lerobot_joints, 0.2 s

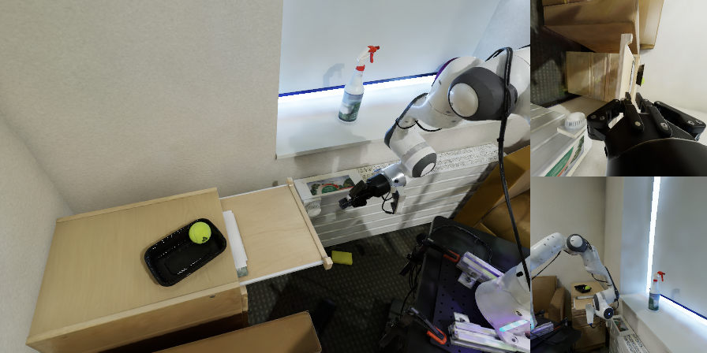R joints -29 51 -16 -119 88 94 -81, 475 -146 24, 57 77 -29, 16 24 96, 20. Camera 387 560 822, 35 -61 -71, -86 -51 1
{"j1.pos": -28.7, "j2.pos": 51.1, "j3.pos": -16.3, "j4.pos": -118.5, "j5.pos": 87.6, "j6.pos": 94.1, "j7.pos": -81.4, "grip.pos": 23}

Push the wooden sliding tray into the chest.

{"j1.pos": -34.4, "j2.pos": 64.0, "j3.pos": -10.9, "j4.pos": -108.5, "j5.pos": 92.7, "j6.pos": 87.9, "j7.pos": -84.5, "grip.pos": 17}
